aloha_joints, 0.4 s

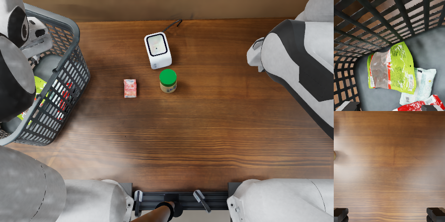R joints -1 -37 -1 -158 1 120 44, 335 -257 339, 0 2 -100, -2 -100 -2, 78. L joints -1 8 26 -133 22 129 7, 420 502 223, -27 26 -93, 69 -63 -37, 58. Camera 26 26 902, 32 2 -95, 0 -100 -2
[-0.018, 0.141, 0.460, -2.315, 0.387, 2.258, 0.123, 0.75, -0.018, -0.650, -0.013, -2.752, 0.015, 2.103, 0.769, 1.00]

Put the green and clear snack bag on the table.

[-0.001, 0.301, 0.473, -2.259, 0.400, 2.320, 0.035, 0.77, -0.018, -0.650, -0.013, -2.752, 0.015, 2.103, 0.769, 1.00]
